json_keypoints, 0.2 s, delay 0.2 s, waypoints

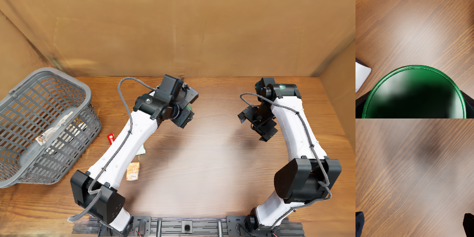R 347 -262 168, -1 -1 -100, -81 -59 2, 94. L 386 21 236, 40 -38 -83, -70 -72 -1, 69. Camera 31 38 858, 47 1 -88, 0 -100 -1
{"right": {"points": [348.7, -260.5, 287.9, 392.8, -228.3, 166.8, 301.1, -295.5, 169.0]}, "left": {"points": [338.2, 66.9, 336.0, 355.3, -11.2, 236.0, 417.6, 52.6, 236.6]}}

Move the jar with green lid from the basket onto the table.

{"right": {"points": [348.5, -262.9, 290.8, 393.8, -228.3, 170.8, 301.9, -296.1, 170.9]}, "left": {"points": [338.8, -43.5, 240.2, 355.9, -117.6, 138.5, 410.7, -55.5, 136.3]}}
